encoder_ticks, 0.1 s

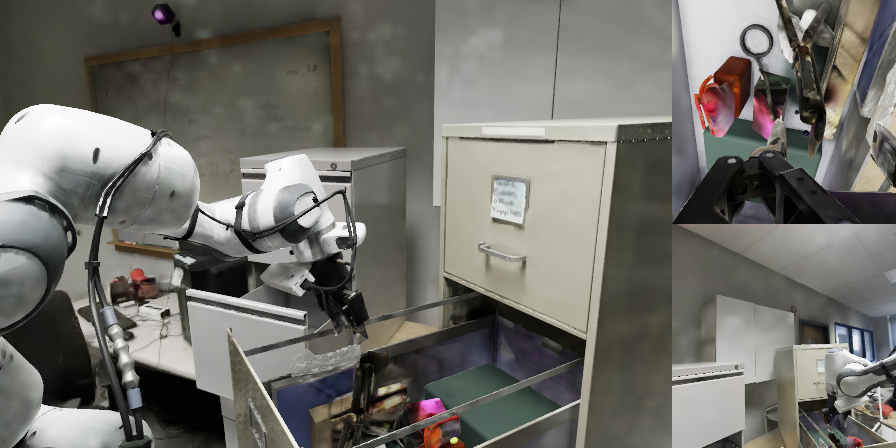R joints 28 -29 -36 -137 -35 121 33, 459 -150 402, 19 -23 -95, 41 90 -14, 68. Camera -182 -556 795, 81 54 -23, 55 -84 -3
2364,1712,1634,490,1646,3426,2420,68

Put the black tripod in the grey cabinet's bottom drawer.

2363,1721,1635,485,1652,3421,2435,67
